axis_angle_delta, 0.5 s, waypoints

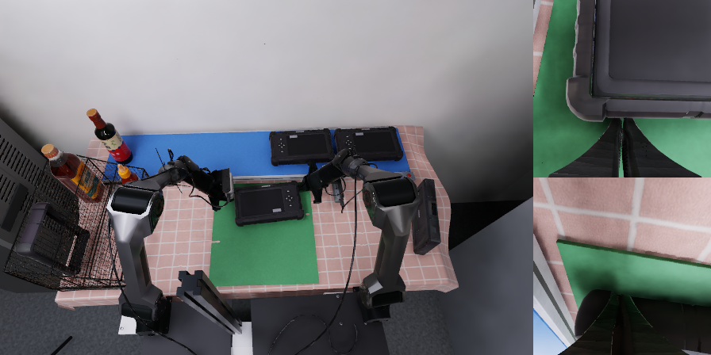R 367 -145 29, 11 53 -84, -99 -5 -16, 0. L 349 99 27, -2 -52 -86, -100 -6 6, 0. Camera -140 -20 965, 51 -1 -86, -5 -100 -2

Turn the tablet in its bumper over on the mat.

right position: 0.3 -2.3 1.4; rotation: -0.10 -0.58 0.81 10.4
left position: -0.2 1.9 1.4; rotation: -0.02 0.51 0.86 9.5
